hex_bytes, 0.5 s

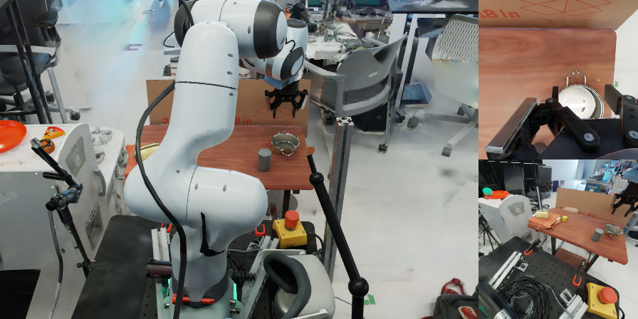R 153 737 1235, 0 98 20, 100 -1 5, 61. Camera 845, 0 60 80, 100 0 0

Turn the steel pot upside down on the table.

8098018078008008004C1
